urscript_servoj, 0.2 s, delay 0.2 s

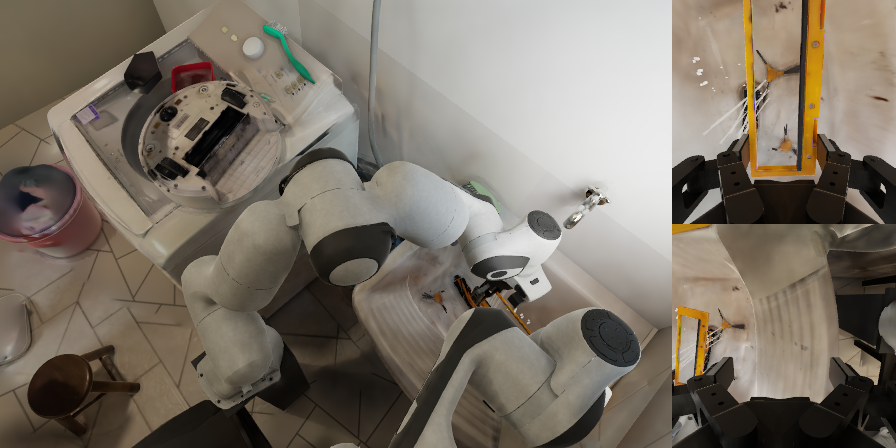R joints 1 -40 0 -154 0 113 45, 327 -205 494, -2 -1 -100, -100 -3 2, 85. L joints -11 29 -17 -112 5 137 28, 537 -78 277, -8 -6 -100, -98 21 6, 56. Camera 28 -81 1300, 30 35 -89, 76 -65 0
servoj([0.0149, -0.6971, -0.0005, -2.6828, -0.0082, 1.9642, 0.7812]) # right
rq_move(0) # right
servoj([-0.1890, 0.5063, -0.2922, -1.9549, 0.0811, 2.3974, 0.4844]) # left
rq_move(86) # left

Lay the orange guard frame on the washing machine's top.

servoj([-0.0869, 0.0856, -0.2765, -2.1470, -0.0241, 2.1708, 0.4608]) # left
rq_move(205) # left
